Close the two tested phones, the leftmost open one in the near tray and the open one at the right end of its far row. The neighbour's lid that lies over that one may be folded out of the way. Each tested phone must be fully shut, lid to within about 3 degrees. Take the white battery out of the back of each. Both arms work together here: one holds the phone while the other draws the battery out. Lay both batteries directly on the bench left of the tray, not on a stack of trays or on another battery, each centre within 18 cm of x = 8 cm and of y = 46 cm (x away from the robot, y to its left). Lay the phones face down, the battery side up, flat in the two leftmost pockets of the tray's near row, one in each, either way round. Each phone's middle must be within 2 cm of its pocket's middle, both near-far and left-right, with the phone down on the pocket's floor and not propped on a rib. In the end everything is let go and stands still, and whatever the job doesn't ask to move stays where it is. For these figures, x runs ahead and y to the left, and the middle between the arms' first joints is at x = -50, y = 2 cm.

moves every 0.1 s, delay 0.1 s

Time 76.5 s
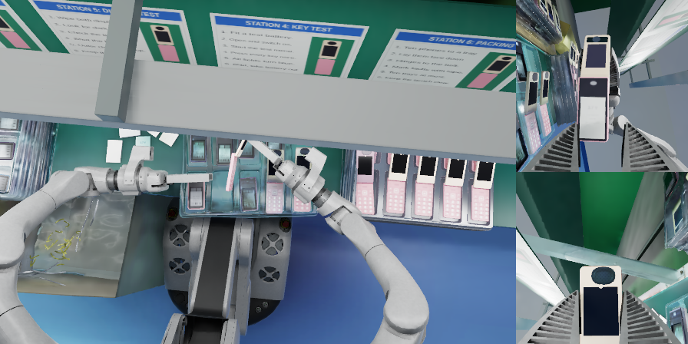C582 R490775315424495565510598519050e576729194 L464781285600496503497402483054e365714240

R497505494499499504500
R497503495499499504500 L501497502
R497501497499499504500 L500498502
R498501498 Le493506495
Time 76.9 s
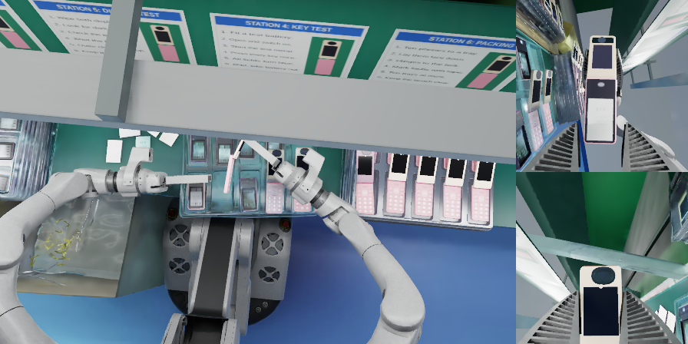C582 R488775313423491563504598519050e575732194 L464781285600496503497401483054e363715239

Le494505495
L498504498
hold
L501497502
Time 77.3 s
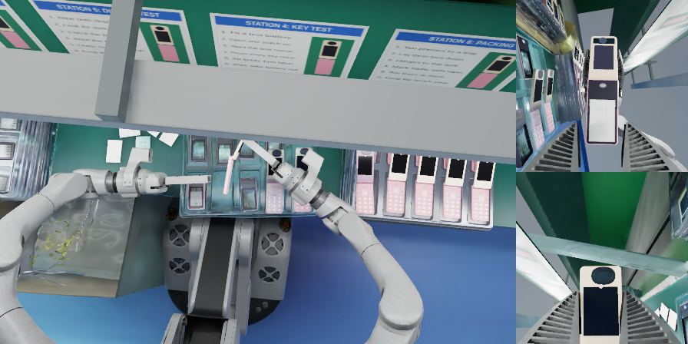C582 R488776313423491563503598518050e575732194 L463782285600497503497401484054e362716238

L501498501
hold
hold
hold
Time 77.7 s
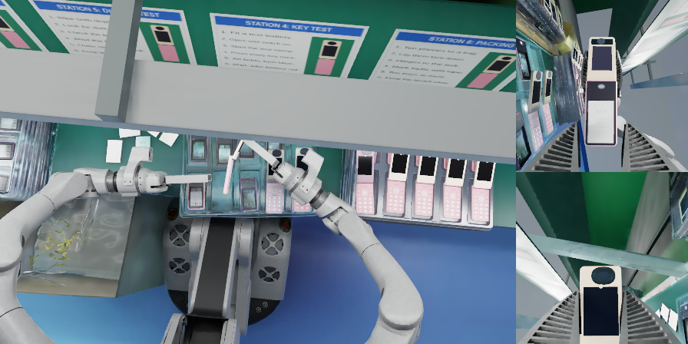C582 R488775313423491563503598518050e575732194 L463781285600497503497401483054e362716238

hold
L509500501500500500508
L519499501500500500508
L523498501501500499506
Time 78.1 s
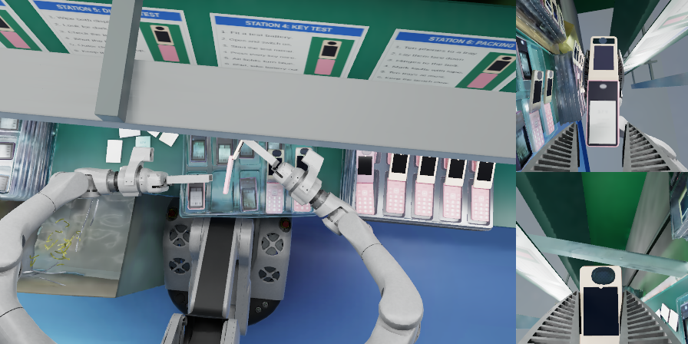C582 R488776313423491563503598518050e575732194 L466782285600497503498401484060e363716238

L519498501
L515498501e499506498
L510498501e496505497
L505504498
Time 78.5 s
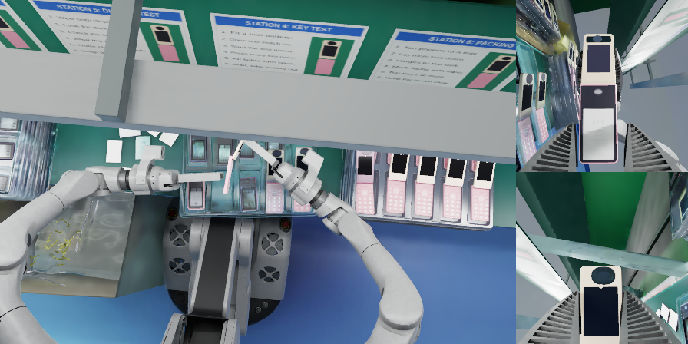C582 R488776313423491563503598518050e575732194 L473780286600496503497402482061e364717239

L506503499
L508499500
L508498501
L507498501
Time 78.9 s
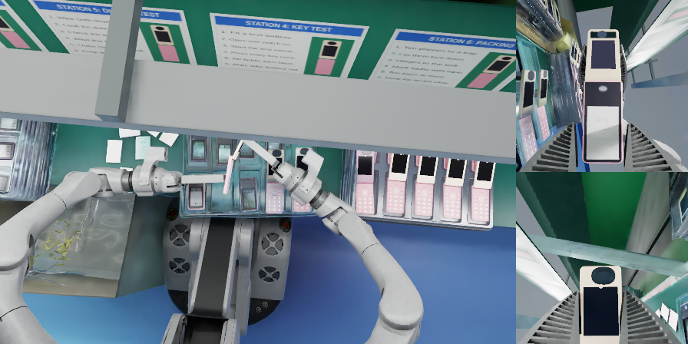C582 R488776313423491563503598518050e575732194 L474782285600497503497402483061e364718239

L507498502e498503498
L507498502e497504497
L503503498
L501503498
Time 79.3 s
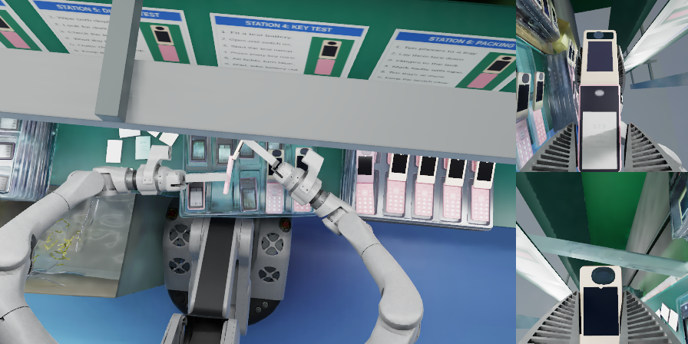C582 R488776313423491563503598518050e575732194 L477781286600496503497402482061e364719238

hold
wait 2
L500499500500499500492
L500500501500499500492
L499499502500499500484
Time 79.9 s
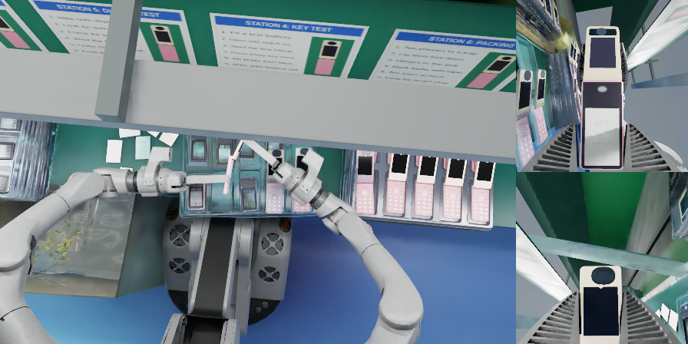C582 R488776313423491563503598518050e575732194 L477781285600497503497402483052e364720238

L500499502500500500484
L500499502500500500484
L500499501500500500484
L500499501500500500492
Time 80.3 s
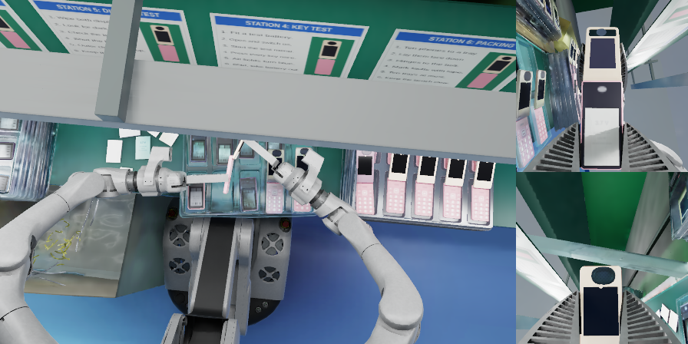C582 R488776314423491563503598518050e575732194 L477781286600496503497402483051e364720238

L500499501500500500492
L500500500500500500492
L500500500
hold
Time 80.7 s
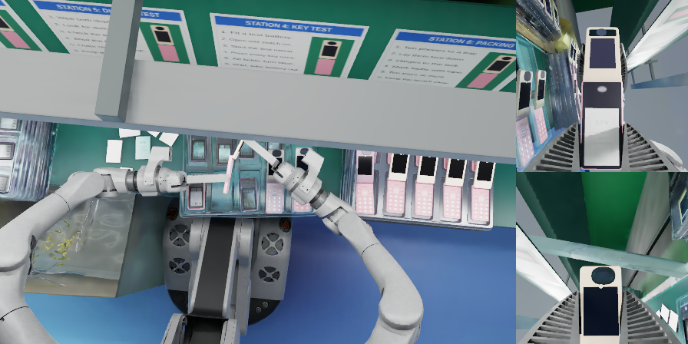C582 R488775314423491563503598518050e575732194 L477781286600497503497402483051e364720238

hold
R500500500500500500540
R500500500500500500540
R500500500500500500540
R500500500500500500534
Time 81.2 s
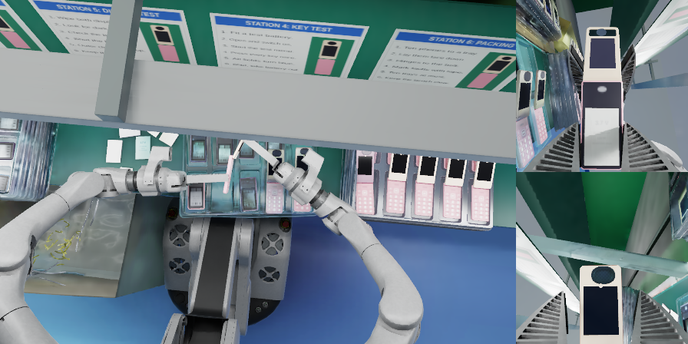C582 R488775313423490563503598518096e575732194 L477781286600496503497402483051e364720238

R500500500500500500524
R500500500500500500510
hold
hold
